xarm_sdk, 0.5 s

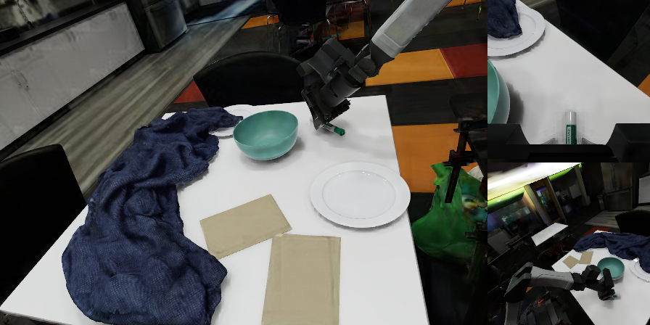R 503 -203 13, 53 -52 -67, -69 -73 2, 37. Camera 434 538 470, 33 -74 -59, -94 -24 -22
arm.set_servo_cartesian([503.1, -203.5, 12.9, 178.6, -47.8, -42.4])
arm.set_gripper_position(424)

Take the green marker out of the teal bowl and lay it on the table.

arm.set_servo_cartesian([485.8, -195.6, 97.5, 178.7, -47.4, -42.4])
arm.set_gripper_position(440)
